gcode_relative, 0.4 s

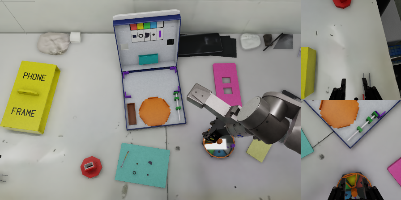R 341 -184 76, 15 21 -97, 79 -61 -1, 34. L 243 442 73, -6 -54 -84, -99 12 -1, 33. Camera 149 -1 863, 34 -1 -94, 0 -100 1

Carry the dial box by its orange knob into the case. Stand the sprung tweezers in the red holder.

T1 G91 G1 X-10.9 Y-15.3 Z-2.0 A-1.6 B0.7 C8.4 S34.4
T2 G91 G1 X-19.9 Y41.0 Z-7.5 A0.5 B0.2 C0.6 S34.2
